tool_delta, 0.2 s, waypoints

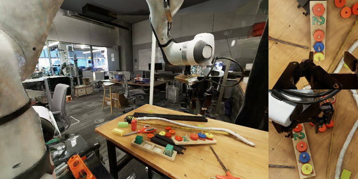R 304 230 540, -1 100 -2, -9 2 100, 60. Camera 398, -1 21 98, 100 3 0

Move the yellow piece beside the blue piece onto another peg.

R457498542500502498499
